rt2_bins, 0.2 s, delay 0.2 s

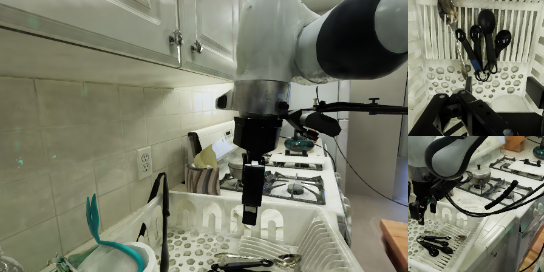R 450 204 188, 7 5 -100, -24 97 3, 71. Camera 366 525 373, 46 -87 -16, -89 -46 -4

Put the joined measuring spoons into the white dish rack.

0 128 128 128 128 129 128 50
